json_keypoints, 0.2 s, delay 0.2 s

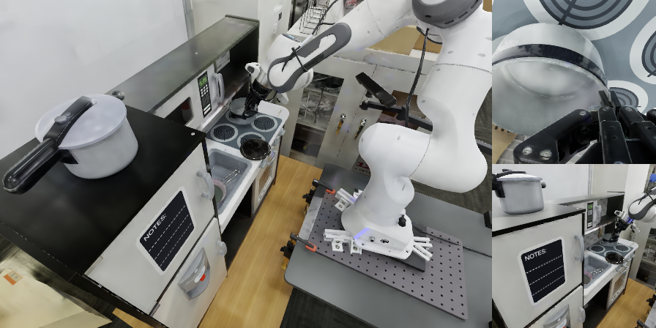R 557 -190 62, 38 23 -89, -53 85 -1, 5. Camera 181 531 691, 30 -59 -75, -89 -46 0
{"arm": {"points": [511.2, -217.8, 169.7, 563.9, -200.8, 62.5, 550.7, -179.7, 62.3]}}

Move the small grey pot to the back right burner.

{"arm": {"points": [521.1, -221.1, 159.5, 573.6, -198.8, 53.4, 562.6, -181.7, 53.5]}}
